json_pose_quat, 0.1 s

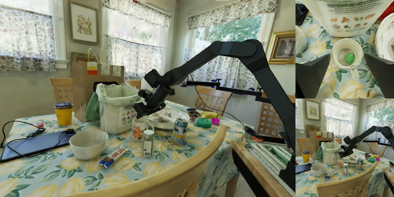R 471 -278 130, 51 -30 -81, -51 -86 0, 71. Camera 365 348 356, 14 -97 -21, -99 -16 7
{"arm": {"position": [0.471, -0.278, 0.130], "rotation": [0.082, 0.917, -0.249, 0.299], "gripper": 0.071}}

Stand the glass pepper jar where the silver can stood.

{"arm": {"position": [0.452, -0.250, 0.132], "rotation": [0.062, 0.942, -0.176, 0.278]}}
